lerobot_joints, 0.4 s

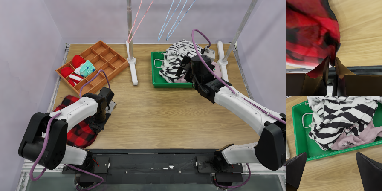R joints 25 80 56 -8 25 30, 394 -183 183, 86 -6 -50, -20 -95 -24, 95. L joints -21 82 41 -51 -7 1, 157 267 28, -1 14 -99, -38 -92 -13, 9. Camera -103 41 855, 48 0 -88, -1 -100 0
{"right_j1.pos": 25.3, "right_j2.pos": 80.1, "right_j3.pos": 56.4, "right_j4.pos": -8.3, "right_j5.pos": 25.3, "right_j6.pos": 30.4, "right_grip.pos": 100, "left_j1.pos": -21.5, "left_j2.pos": 81.8, "left_j3.pos": 40.6, "left_j4.pos": -51.4, "left_j5.pos": -7.2, "left_j6.pos": 1.0, "left_grip.pos": 10}

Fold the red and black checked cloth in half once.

{"right_j1.pos": 25.3, "right_j2.pos": 80.1, "right_j3.pos": 56.4, "right_j4.pos": -8.3, "right_j5.pos": 25.3, "right_j6.pos": 30.4, "right_grip.pos": 100, "left_j1.pos": -18.4, "left_j2.pos": 79.8, "left_j3.pos": 55.1, "left_j4.pos": -66.0, "left_j5.pos": -6.0, "left_j6.pos": -10.0, "left_grip.pos": 0}
